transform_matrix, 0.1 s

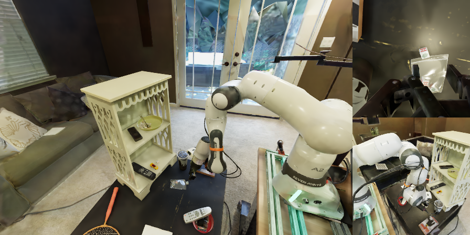R 487 -61 92, 26 12 -96, -34 94 3, 40. Camera 255 544 967, 40 -76 -52, -89 -44 -4
matrix: -0.905 -0.337 0.259 0.487 -0.316 0.941 0.119 -0.061 -0.284 0.026 -0.958 0.092; gripper: 0.040

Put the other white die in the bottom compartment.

matrix: -0.864 -0.402 0.302 0.489 -0.376 0.915 0.144 -0.061 -0.335 0.011 -0.942 0.093
